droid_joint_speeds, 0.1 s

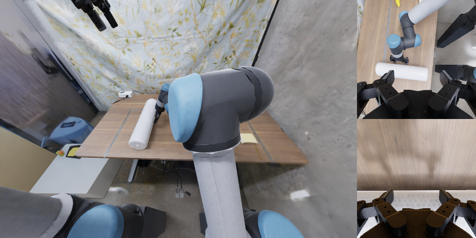R joints -160 -51 87 -136 -67 113, 594 219 62, 1 43 -90, -100 1 0, 85. L joints -189 -88 50 -57 -107 75, 451 240 609, 3 -31 -95, -100 -9 0, 85. Camera 37 15 630, 69 3 -72, 3 -100 -2

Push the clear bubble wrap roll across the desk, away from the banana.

[0.08, 0.07, -0.13, 0.02, -0.01, 0.09, 0.00, 0.00, 0.00, 0.00, 0.00, 0.00, 0.00, 0.00]
